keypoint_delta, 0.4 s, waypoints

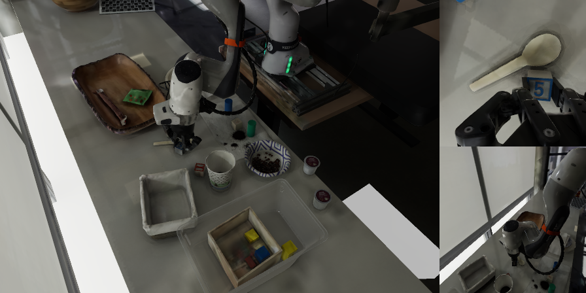R -135 848 727, -15 98 8, 86 17 -48, 32. Camera 871, 0 76 65, 100 0 0

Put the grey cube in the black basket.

R490410442540508489482495514
